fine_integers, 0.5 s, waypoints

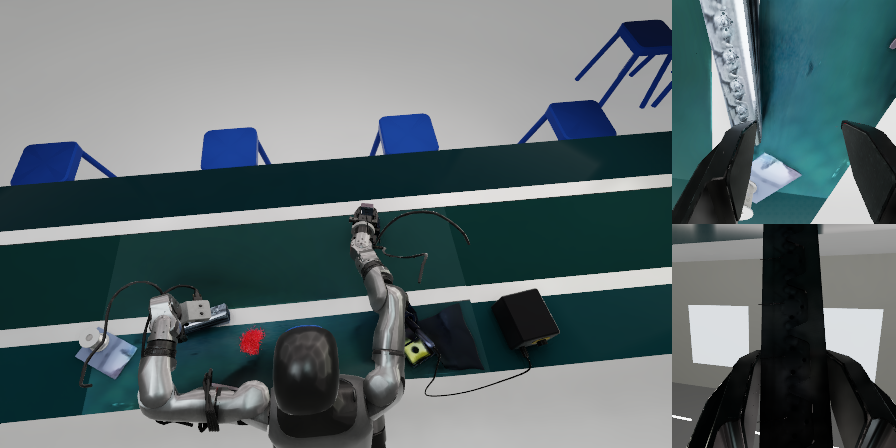R 515 -171 189, 91 -25 -33, 26 97 -2, 35. L 220 349 147, -2 9 -100, -97 -23 0, 51. Camera -98 -43 1153, 51 -3 -86, -9 -100 -2
51536,-17104,18946,2356,18979,-1900,3470,21983,34871,14700,-24146,19165,1159,5089

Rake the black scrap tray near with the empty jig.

51347,-17023,16212,2349,19002,-1846,0,21987,34880,14707,-24113,19211,1285,5184
